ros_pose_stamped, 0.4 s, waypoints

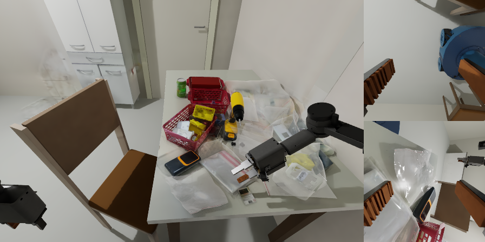R 434 -188 100, -27 83 -49, -12 48 87, 67. L 289 420 81, -9 2 -100, -2 -100 -2, 68. Base. Camera 144 1 575, 77 1 -64, 1 -100 0
right_pose: {position: {x: 0.4343, y: -0.1875, z: 0.0999}, orientation: {x: 0.120, y: -0.855, z: -0.498, w: 0.088}}
right_gripper: {position: 0.0672}
left_pose: {position: {x: 0.2891, y: 0.4201, z: 0.0806}, orientation: {x: -0.999, y: 0.008, z: 0.046, w: 0.010}}
left_gripper: {position: 0.0680}
base: {forward: 0.0000, left: 0.0000, turn_left: 0.000}

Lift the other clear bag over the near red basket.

right_pose: {position: {x: 0.4684, y: -0.2111, z: 0.1098}, orientation: {x: 0.022, y: -0.849, z: -0.527, w: -0.004}}
right_gripper: {position: 0.0677}
left_pose: {position: {x: 0.2892, y: 0.4200, z: 0.0806}, orientation: {x: -0.999, y: 0.009, z: 0.047, w: 0.011}}
base: {forward: 0.0000, left: 0.0000, turn_left: -0.001}
